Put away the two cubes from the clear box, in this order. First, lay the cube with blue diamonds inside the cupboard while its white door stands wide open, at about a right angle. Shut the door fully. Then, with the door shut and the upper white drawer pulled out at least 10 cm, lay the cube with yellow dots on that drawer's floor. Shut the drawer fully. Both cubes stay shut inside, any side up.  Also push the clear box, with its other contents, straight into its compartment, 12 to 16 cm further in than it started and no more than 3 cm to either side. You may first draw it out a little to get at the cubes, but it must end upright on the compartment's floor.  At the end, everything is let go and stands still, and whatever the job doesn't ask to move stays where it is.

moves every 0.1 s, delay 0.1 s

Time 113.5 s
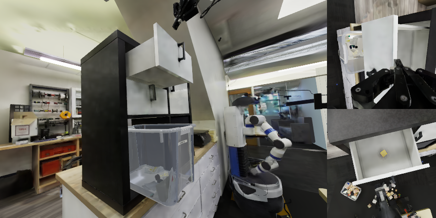C496 R518408370443577528435437542000e651415307

R510550493519488495500
R504550500517490495500
R495538507511493496500
R487526512507495495500
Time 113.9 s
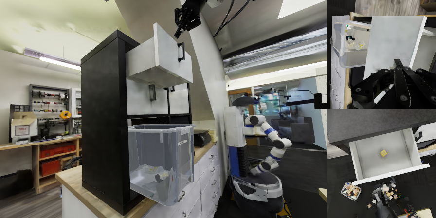C496 R517419370443575533430434527000e657415305

R484514516503498496500
R481506519502500496500
R476501521505498497500
R472499522508496498500
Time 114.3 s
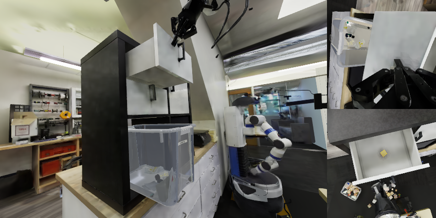C496 R514424373444576534428436525000e654415306

R468498525512494499500
R465498527515493499500
R463498529517492500500
R462497530518491500500
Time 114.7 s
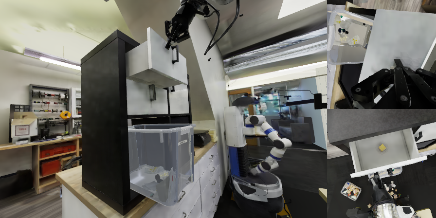C496 R505424379442572538426434514000e647415308

R461496530519491500500
R461496530519491499500
R460495530519491500500
R460495529520491500500
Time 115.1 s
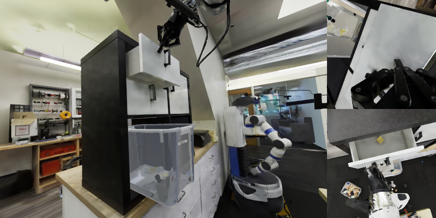C496 R497424386438567542426432500000e641416311

R461495528519491500500
R462495526518490500500
R464496524514492500500
R467496521510495500500
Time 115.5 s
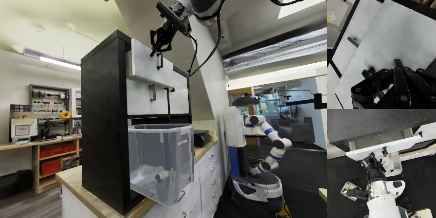C496 R487424393434559546428433482000e632418314

R472496517506497500500
R476496515504498500500
R479497513
R481498511502499500500
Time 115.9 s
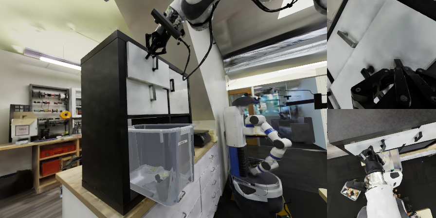C496 R482424397433557547428433479000e627420316

R485498508
R486500507501500500500
R487501506
R488502505500500500500
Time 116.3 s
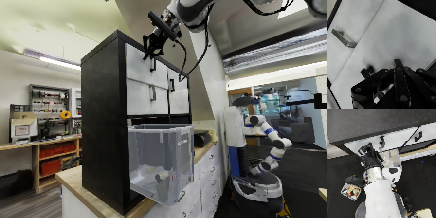C496 R479424399433557547429433480000e623421317

R488503505
R488503504
R490503503
R492503502
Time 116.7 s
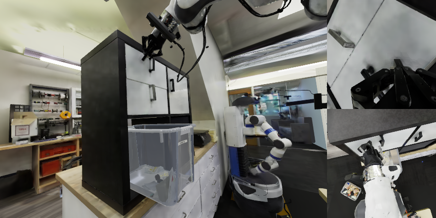C496 R477424400432556547430432480000e621422318

R492503501
R492503501
R492503501
R492503501
R492503501
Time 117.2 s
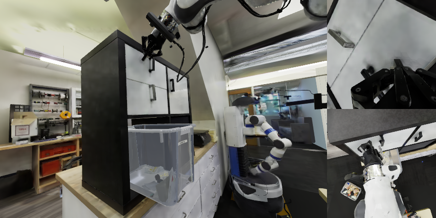C496 R477424400433557547429432481000e621422318

R492503501
R492503501
R492503501
R492503501
R492503501
R492503501
R503507491500500502500
R513510481499501504500
R519512476499501505500
R531519471500498501540
R542524468502496497540
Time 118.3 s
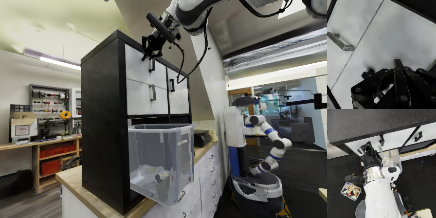C496 R477425399431554548432429481001e624421317

R550527467503494495540
R552534469505491492540
R551540470506488489540
R548544473507487487540
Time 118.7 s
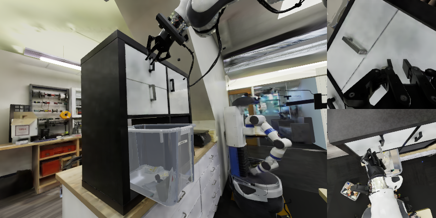C496 R486432394430555546430432476032e633418314

R544547475507486487540
R541548475506486487540
R539548476505485488535
R531536478503488491527
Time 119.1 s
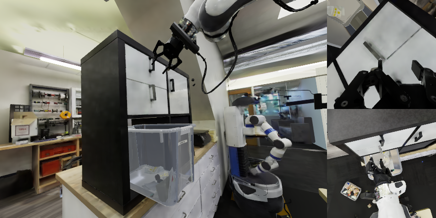C496 R496444391433561542426444464066e642416311

R532535478503489491519
R533536477504488491510
R536541476504487490500
R531533478503489492500
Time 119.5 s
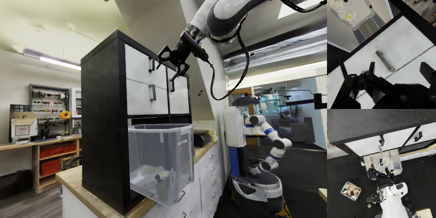C496 R503455388436567538424453454088e648415310

R532534478503489492500
R533535477504489491500
R536540476505488490500
R531532479504490492500
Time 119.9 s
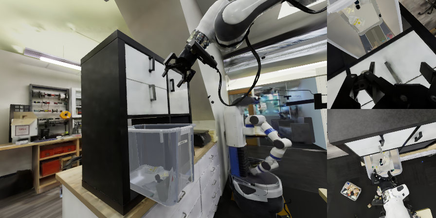C496 R509464386439571535424460448088e652415310

R532533479505489492500
R534534480506488491500
R537539479507487489500
R531530481505489492500
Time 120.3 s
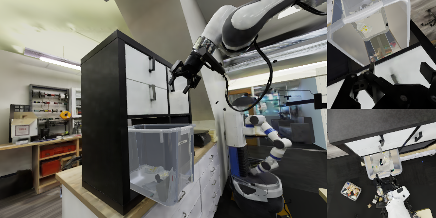C496 R515474383442575533426469441088e656415309

R531531481505489492500
R531533480506488491500
R534539480506487490500
R529531481505489492500
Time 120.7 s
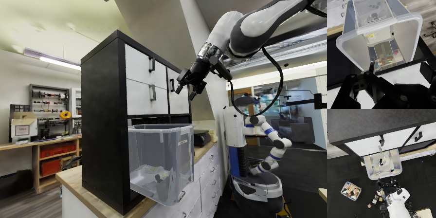C496 R522483381447579531429478434088e659416309

R527534483505489492500
R525536484506488492500
R525543484506487491500
R520534485505489493500
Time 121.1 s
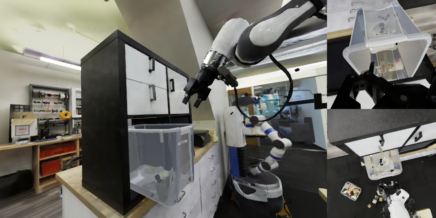C496 R528493379451582530433487427088e661416309

R515537488504490494500e500500498
R509540491504490494500
R507547495505489493500
R505540496504491494500
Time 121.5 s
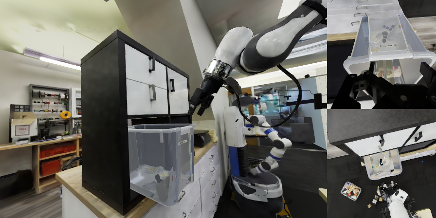C496 R531505377455584529439494421088e658416310

R498540501504492494500
R492540506503493494500
R492531505503494495500
R486524509502495496500
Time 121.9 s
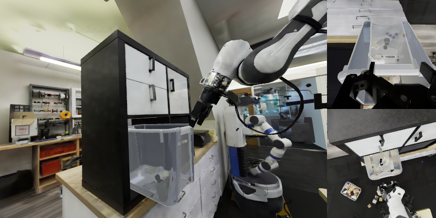C496 R531515379458586529442499418088e651415311

R480516511501496497500
R475510514500497497500
R471508515500498497500
R466507519500498496500
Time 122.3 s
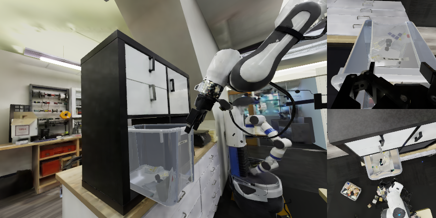C496 R525520384459587528443500418088e640416314

R461505521500497496500
R466503518501497497500
R463501519501497497500
R462501521501497498500
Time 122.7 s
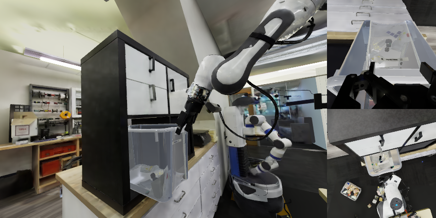C496 R517522389461588528443500418088e631418316

R468500517500497498500
R465499520500497498500
R463500522500497498500
R469499519500497498500
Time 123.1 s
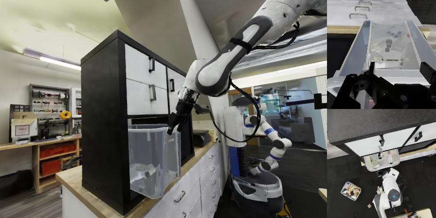C496 R508522396461588527443500418088e621422318

R465499521500497499500
R462499523500498500500
R469498518
R472496516500500501500
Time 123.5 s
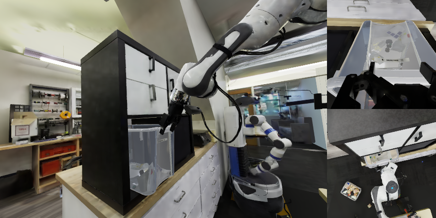C496 R499522402461588527443500418088e613426320

R476494513501501502500
R483494508
R489494504
R506497491499501500500
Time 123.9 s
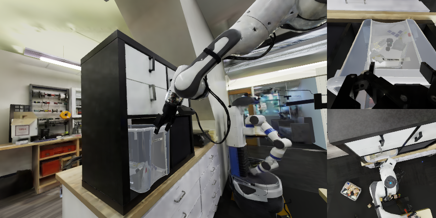C496 R494522407460587529442501418088e608429322

R520500480497501499500
R529501474497501499500
R541486466497502498500
R550469460498502499500
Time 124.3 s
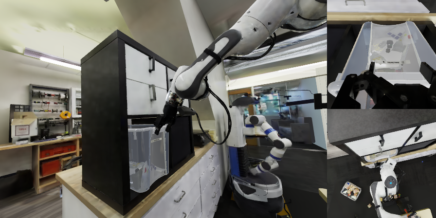C496 R496523405461588528441500419088e611428321

R550451460
R548440461498501500500
R538445467499499500500
R527453474500497500500
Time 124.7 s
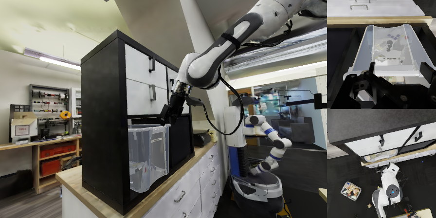C496 R504510400461587530440500420088e621422318

R520473480500497499500
R515490484
R513501486
R512505487
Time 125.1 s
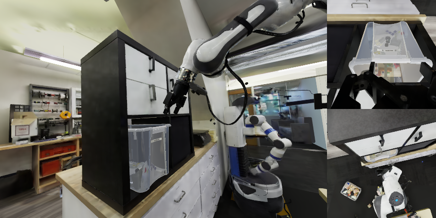C496 R507500397458586530441499419088e630419316

R511504488
R510501490
R508498492
R506497495
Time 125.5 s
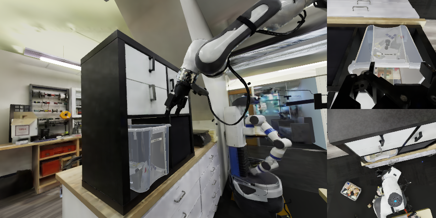C496 R508501395460587529442501418088e631418316

R503498498
hold
R499501501
R498501502
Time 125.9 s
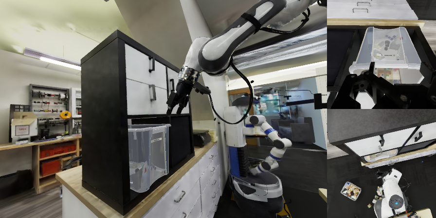C496 R510500394460587529442500418088e633418315

R497501502
R497501502
R497501502
R497501502
R497501502
R497501502
R497501502
R497500502
R497499502
R497499502
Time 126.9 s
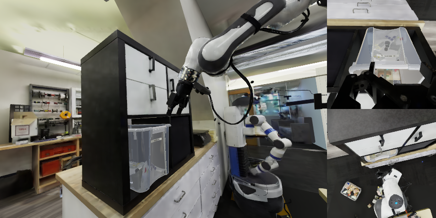C496 R510501394461587529442501418088e633418315

R498499501
hold
hold
hold
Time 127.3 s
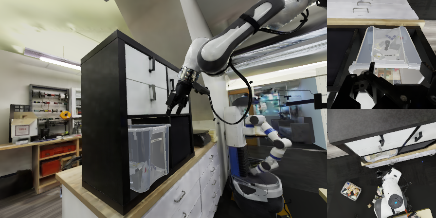C496 R509501394460587529442501419088e632418316

hold
hold
hold
hold
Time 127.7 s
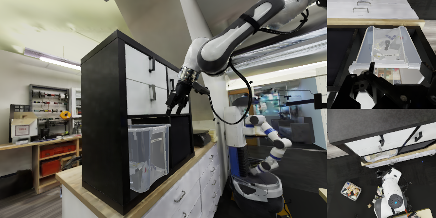C496 R509501394460587529442501419088e632418316

done
